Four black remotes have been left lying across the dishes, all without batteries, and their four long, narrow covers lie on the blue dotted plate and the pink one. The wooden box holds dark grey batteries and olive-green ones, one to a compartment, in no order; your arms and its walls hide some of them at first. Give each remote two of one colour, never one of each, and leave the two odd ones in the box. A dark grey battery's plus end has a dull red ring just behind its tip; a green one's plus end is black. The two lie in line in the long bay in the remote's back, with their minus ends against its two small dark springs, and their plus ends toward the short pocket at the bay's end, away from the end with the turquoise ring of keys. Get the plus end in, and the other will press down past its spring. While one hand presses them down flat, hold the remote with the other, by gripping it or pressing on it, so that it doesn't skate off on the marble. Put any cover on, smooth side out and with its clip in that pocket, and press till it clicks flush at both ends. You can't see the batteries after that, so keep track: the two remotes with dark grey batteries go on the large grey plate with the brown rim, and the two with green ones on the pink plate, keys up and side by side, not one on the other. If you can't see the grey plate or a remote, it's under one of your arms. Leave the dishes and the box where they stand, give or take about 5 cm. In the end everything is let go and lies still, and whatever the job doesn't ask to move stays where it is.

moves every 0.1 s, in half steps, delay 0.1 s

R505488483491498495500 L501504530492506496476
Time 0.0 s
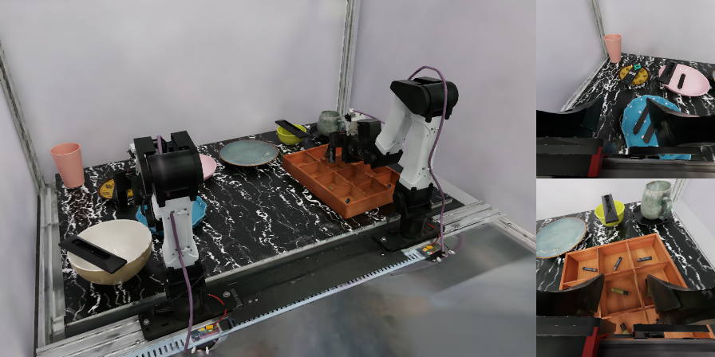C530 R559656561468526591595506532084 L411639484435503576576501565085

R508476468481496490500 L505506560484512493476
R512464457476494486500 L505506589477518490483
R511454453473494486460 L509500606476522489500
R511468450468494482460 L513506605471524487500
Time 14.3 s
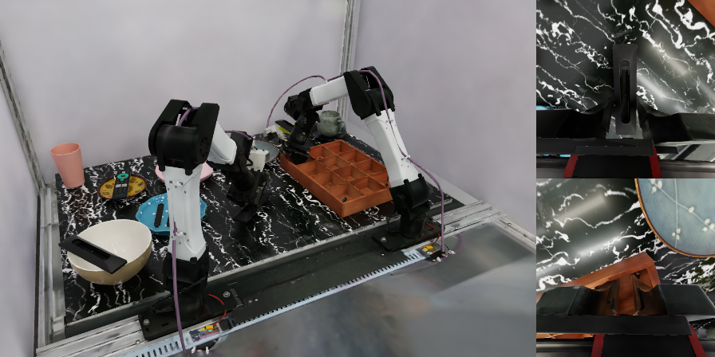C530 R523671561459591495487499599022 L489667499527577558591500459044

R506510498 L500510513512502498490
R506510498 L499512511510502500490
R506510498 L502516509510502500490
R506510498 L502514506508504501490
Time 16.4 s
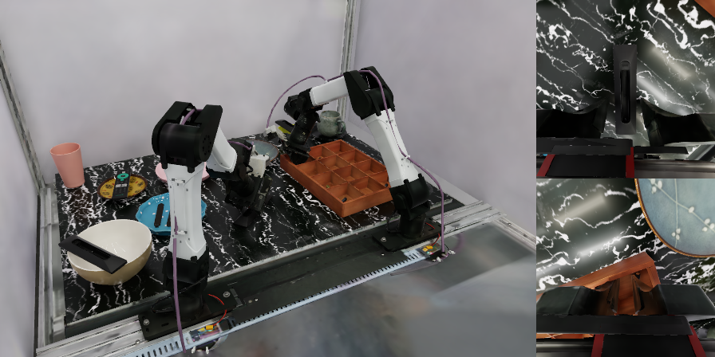C530 R523671561459591495487499599022 L489671501528574562590502457062

R497444505
R497416505
R494392515503500503500
R492376522503500510500
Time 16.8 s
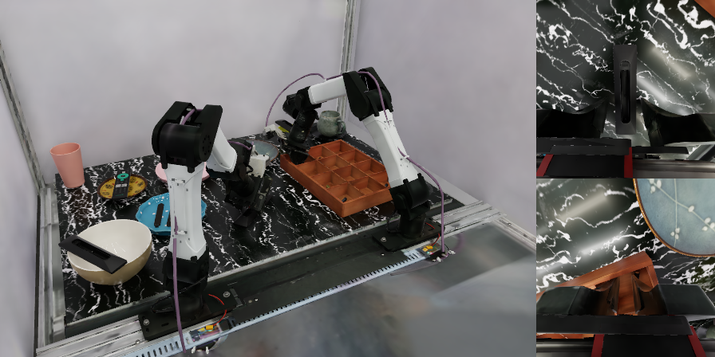C530 R522667562461592494487501599022 L489671501528574562590502457062

R495412522504498515500 L501484502
R495456517501498517500 L501470504
R494482499499496514500 L501442504
R488482494497496513500 L502412509
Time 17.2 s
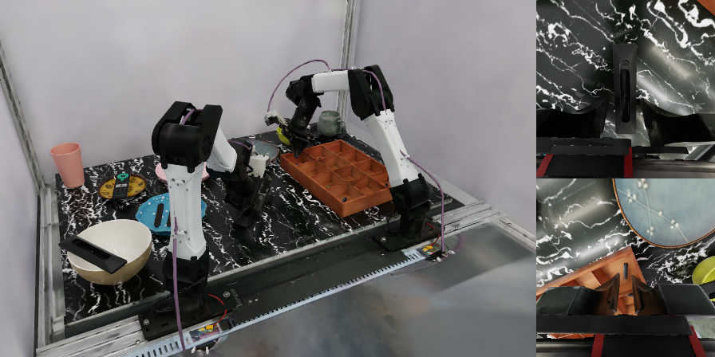C530 R524661566457590496489499599022 L489670500527575561590502457062

R481476495500494510500 L481402502502504499500
R479468499502494512500 L459410487502508499500
R479466499503494510500 L452442472496510501500
R479462499504496512500 L434474460493512501500
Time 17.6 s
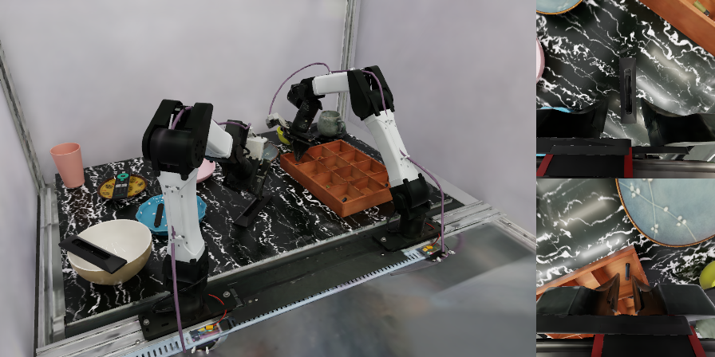C530 R524663565457590494488501599022 L485655502529571565590503456062

R481462502505496509500 L432494455493518501500
R485464504506498508500 L426504450494520499500
R489466506505498506500 L422510442493522498500
R496476501 L427512438493524498500
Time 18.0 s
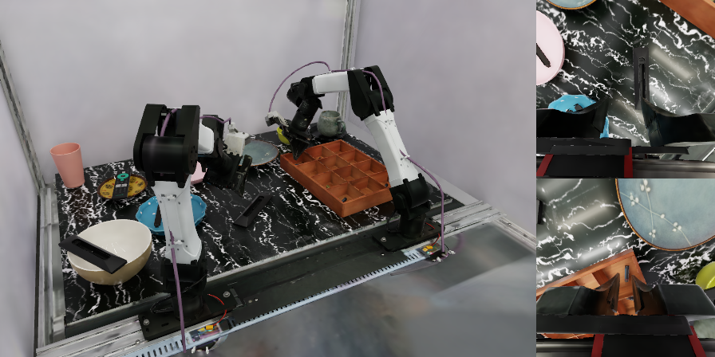C530 R522661566454588494487500599022 L472653498531571564588504453062

R499480498 L431512440493526498500
R503486497 L432512439495528497500
R503488497 L438512437493528495500
R502490499 L445512439492528493500
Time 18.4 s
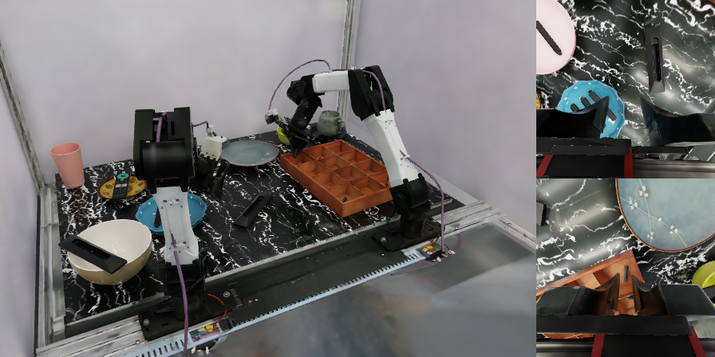C530 R522659566453588494487500599022 L456653492535571561584504447062

R502492499 L468510448494526492500
L480508457494524492500
L486504467497522493500
R500504500 L484504471497518493500
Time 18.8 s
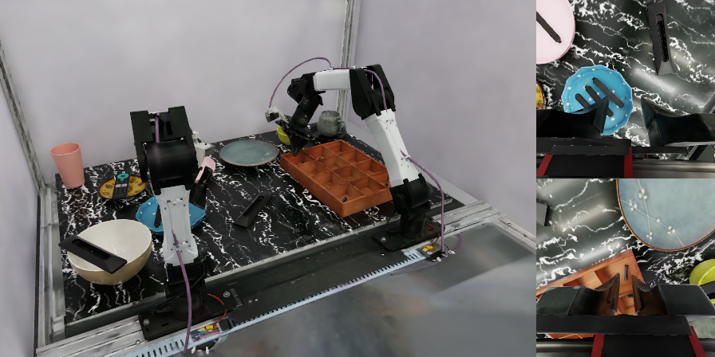C530 R522658566453588495487499599022 L450654486539571558580504441062

R501504502 L484502477495514491500
R500504500 L489504480495514491500
R500504500 L496504483494512489500
R501504502 L497504484494510489500
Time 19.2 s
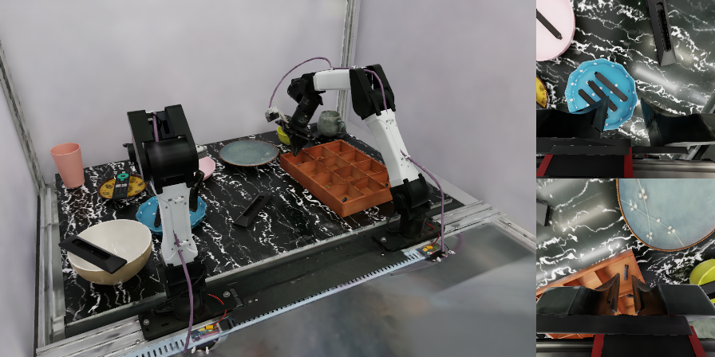C530 R522658566453588495487499599022 L446654485541571557578505437062

R500504500 L497504484494510489500
R501504502 L496504485496508488500
R500504500 L499502486496508488500
R500504500 L506502488494506487500
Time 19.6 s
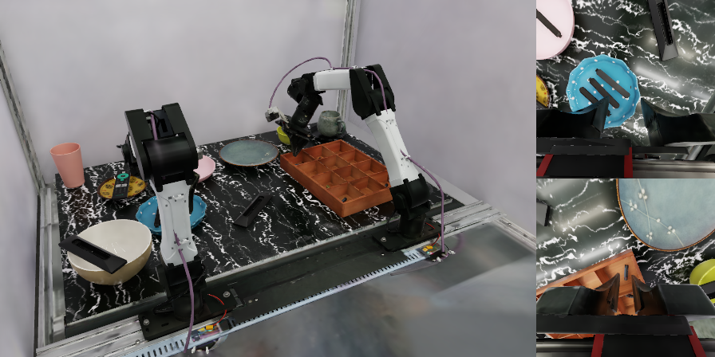C530 R522658566453588495487499599022 L443655483543571556576506435062

R501504502 L510500490493506488500
L514500491493504488500
L514500491493502488500
L512500493493502488500
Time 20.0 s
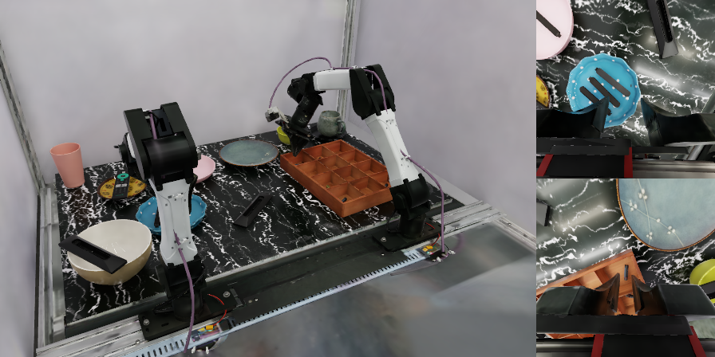C530 R522658566453588495487499599022 L443655483543571555575506434062

L512500493493502488500
L511500494494502489500
L508502494497500493500
L506500495
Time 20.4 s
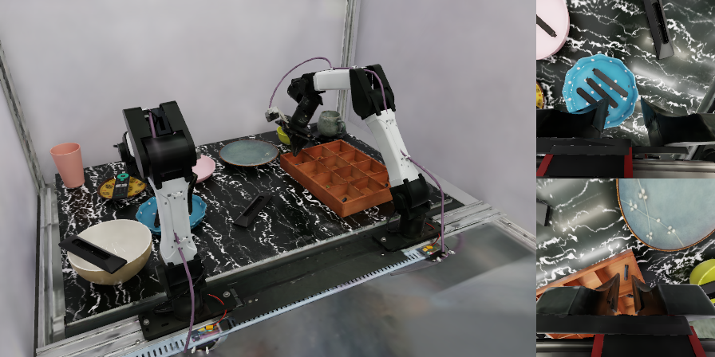C530 R522658566453588495487499599022 L444655482547570553575500433062

hold
hold
hold
hold
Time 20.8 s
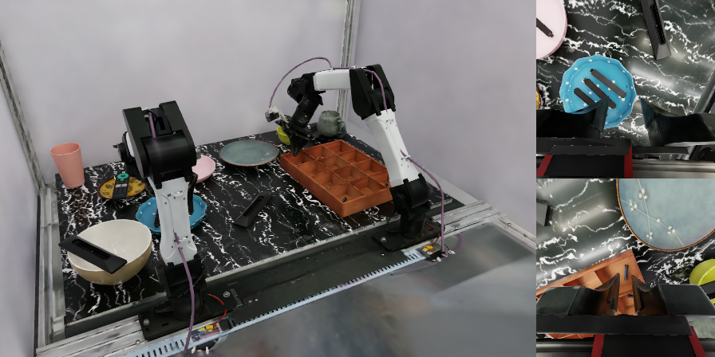C530 R522658566453588495487499599022 L445655482548570553574500433062

R501526502500510500500
R503544503500516500500
R503550503500518500500
R504548502500516500500
R499536508504510502500
R499526508504508502500
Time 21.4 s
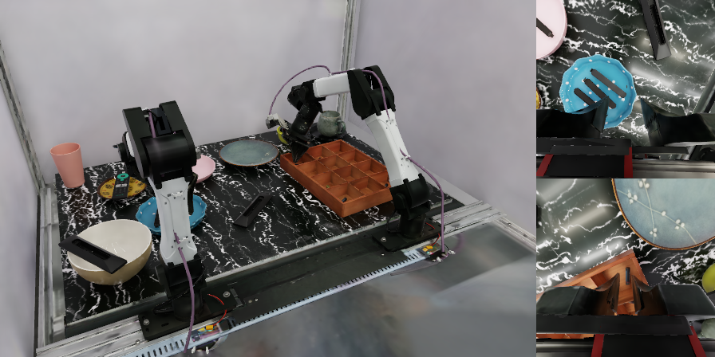C530 R522665566453588497493500600022 L445655482548570553574500433062

R501528504503506500500
R501528502
R503530497
R505532496
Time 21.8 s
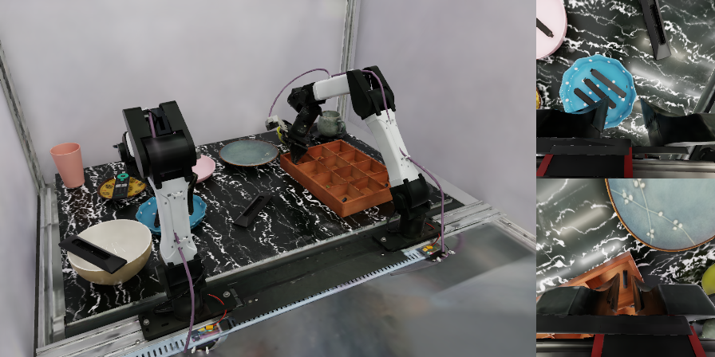C530 R522667567452588498493498600022 L445655482548570553574500433062

R505534496
R506538495
R508538494496504495500
R506532495496504495500
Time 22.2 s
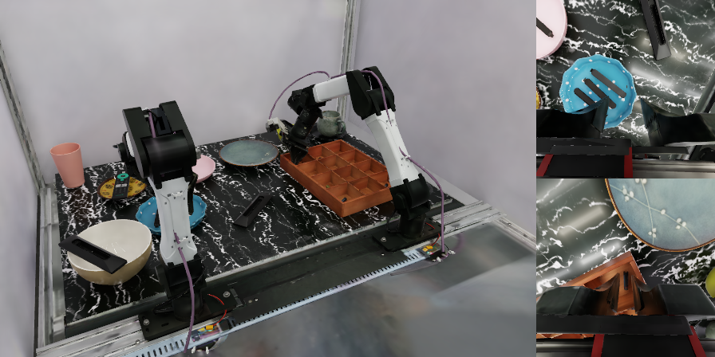C530 R522669566452588498493498600022 L444655482548570553575500433062

R506528495496504495500
R506528495496504495500
R506528495496504495500
R506528495497504497500
R506528495497504497500
R505526493
R503520495
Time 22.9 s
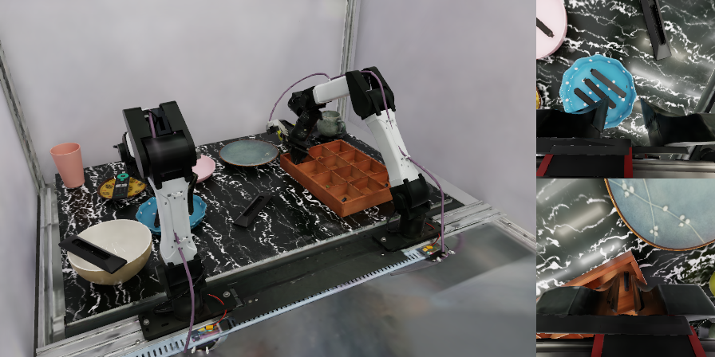C530 R523671566453588499495499600022 L445655482548570553575500433062

R500510497
R502510496
R503510495
R503510495
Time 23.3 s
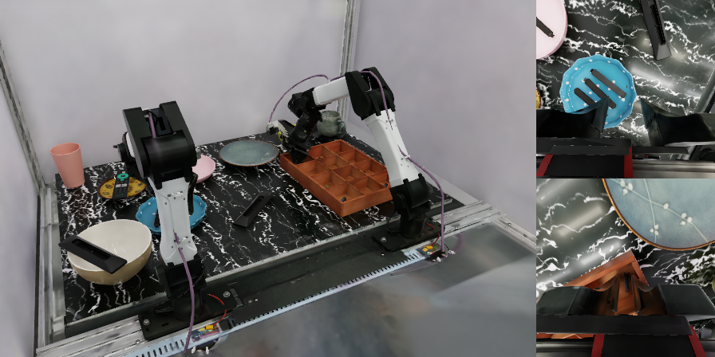C530 R522671566452588499496498600022 L445655482548570553575500433062

R503510495
R503508495
R503508495
R503508495
R503510495
R503510495
R497506497
R490502500
R492502499496498498478
R493502501496498498478
R493502498497498497486
R495502494496498498491
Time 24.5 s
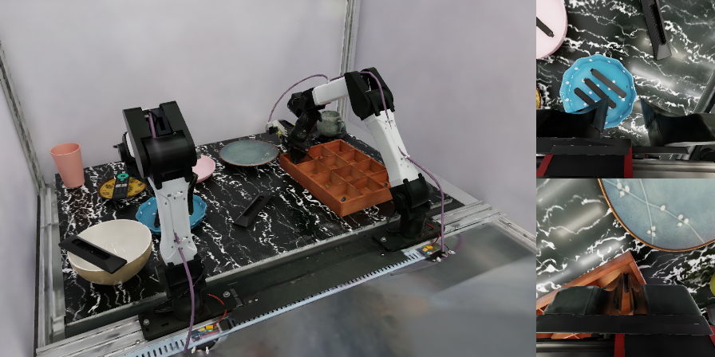C530 R522671567452588500496498600009 L444655482547570553575500434062

R495502494496498498491
R495502494496498498491
R495488497
R495474497
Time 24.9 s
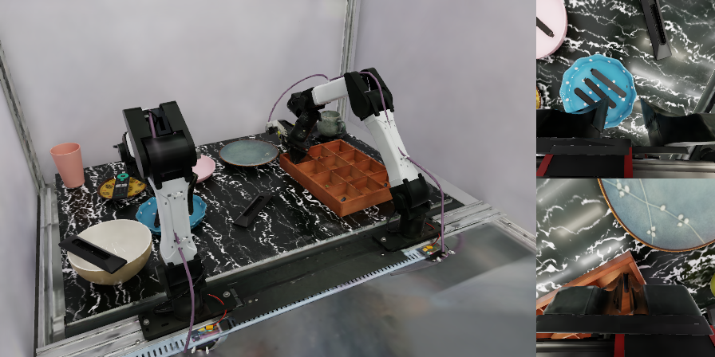C530 R522671567453588499496499600009 L444655482547570553575500434062

R493446498
R493416501
R496394501
R500384500
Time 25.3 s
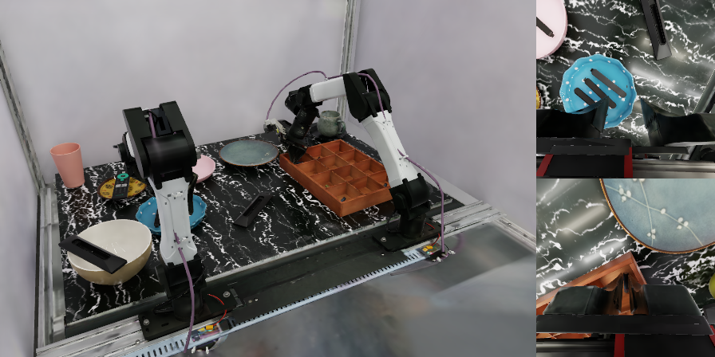C530 R520665568454589497495501600009 L444655482547570553575500434062

R496386473499490506491
R487382449496480508491
R472398425496470514491
R460414409496462521491
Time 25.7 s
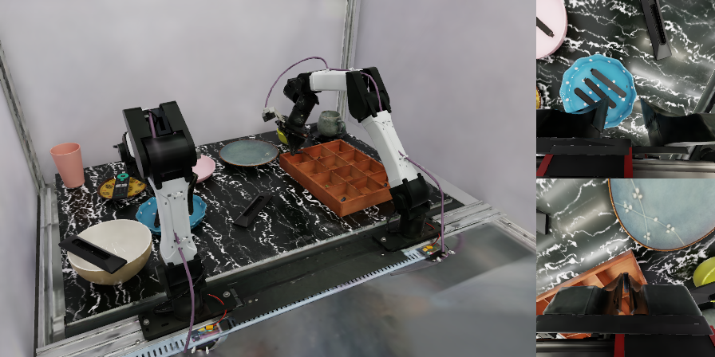C530 R519656565455589493491504600009 L444655482547570553575500434062

R457428403496462524491
R458434400496462527491
R456434404497462528491
R457436409497464528491
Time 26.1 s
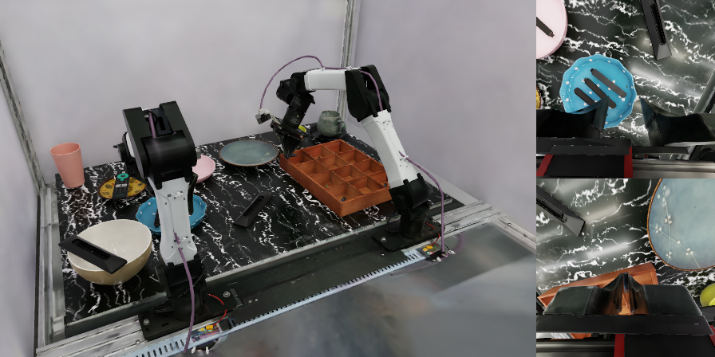C530 R513655549454586478472509596009 L444655482547570553575500434062

R454438408498462530491
R453440407497462531491
R454440408497464531491
R453440407497464531491
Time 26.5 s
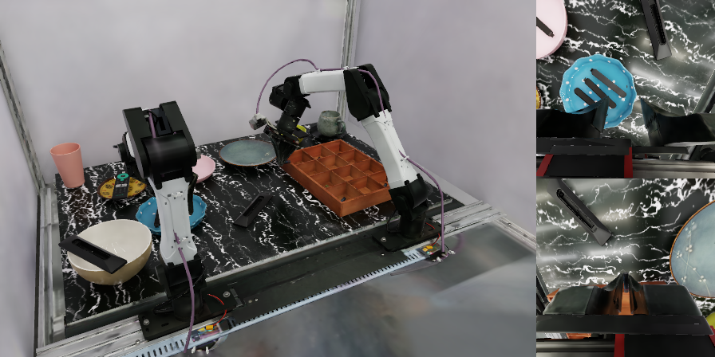C530 R507655536453582467456511589009 L444655482547570553575500434062

R453438407495464532491
R454438411495464532491
R453438410496464534491
R456440407494464533491
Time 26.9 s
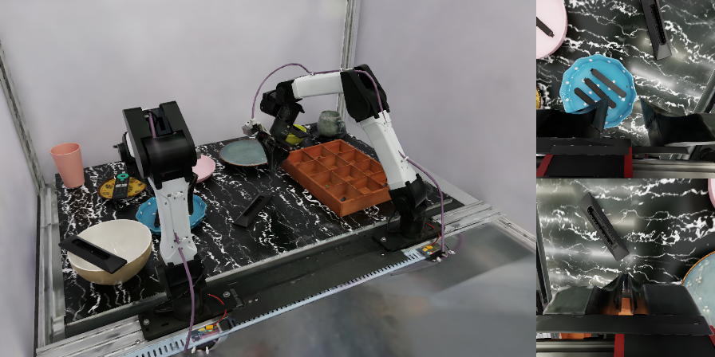C530 R501654526454578457443511581009 L444655482547570553575500434062

R457442409494466533491
R454440408494466533491
R454440406492466532491
R457440409492466532491
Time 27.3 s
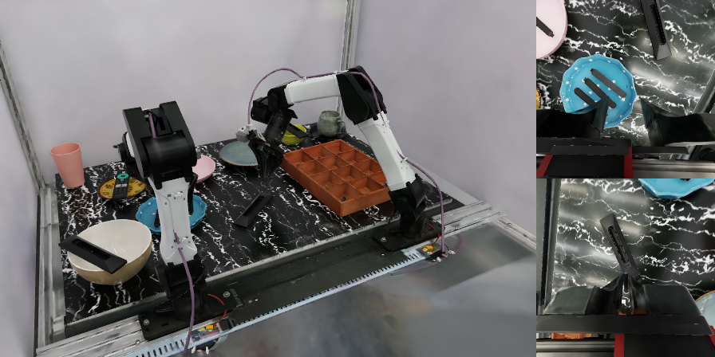C530 R495654513457573447430510571009 L444655482547570553575500434062

R456442407491464533491
R456446407488464533491
R457448412488466530491
R461468423487468529491
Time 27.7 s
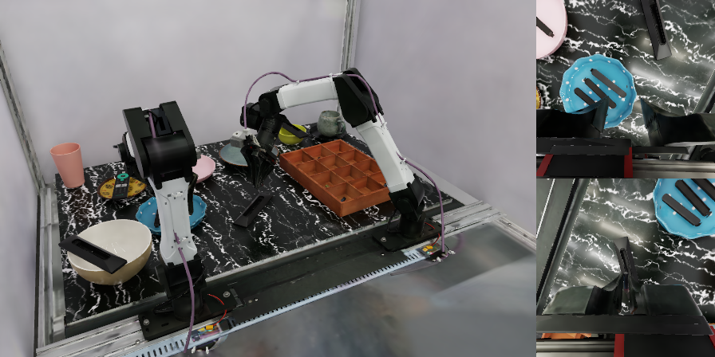C530 R489652500461568438418506557009 L444655482547570553575500434062

R467484437487470526491
R475498451486474524491
R480496462486478521491
R482482471489484522491
